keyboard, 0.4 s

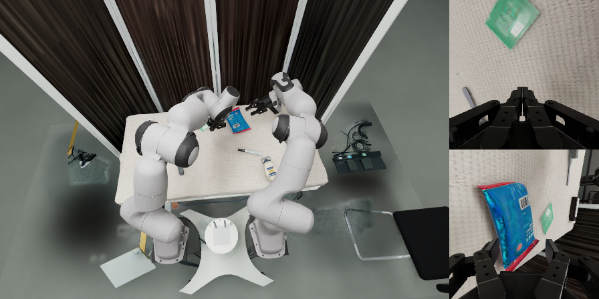R 134 1137 866, -81 57 -13, -56 -82 -10, 59. L -99 1110 723, -37 93 -2, 93 36 -11, 1. Camera 1235, -2 89 46, 100 2 0

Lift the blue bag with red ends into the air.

R> f1 w2 e1 j1 x1 L> d29 f4 w36 e5 l9 x1
